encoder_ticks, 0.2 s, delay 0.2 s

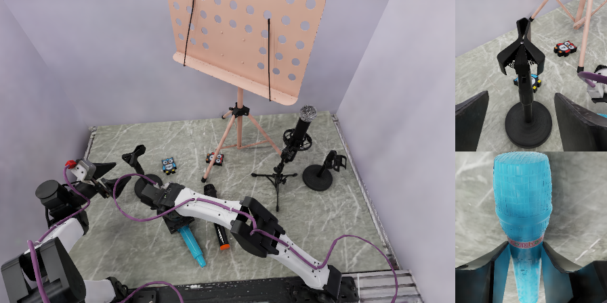R joints 62 142 123 -61 7 34, 230 133 28, 19 10 -98, 47 -88 0, 33. L joints 27 82 33 44 68 7, 365 314 203, 75 -66 -2, -66 -75 -4, 72. Camera -84 -25 924, 57 -2 -82, -6 -100 -2
2756,3663,3448,1355,2122,2435,33,2351,2981,2426,2545,2820,2128,72

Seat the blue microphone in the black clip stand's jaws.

2754,3671,3452,1356,2125,2437,0,2350,2991,2455,2563,2842,2072,73
